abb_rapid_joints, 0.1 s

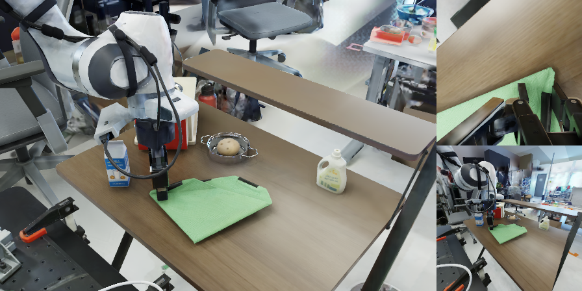R joints 40 38 -27 -125 17 150 37, 508 72 19, -10 -15 -98, 57 80 -19, 29. Camera 132 -454 568, 59 58 -57, 70 -72 0
MoveAbsJ [39.5,37.7,-26.7,-124.5,16.6,150.3,36.8], vmax, fine, tool0;
g_MoveTo 28.5;

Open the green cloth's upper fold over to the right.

MoveAbsJ [39.8,37.9,-26.9,-124.8,16.4,150.5,37.0], vmax, fine, tool0;
g_MoveTo 16.3;
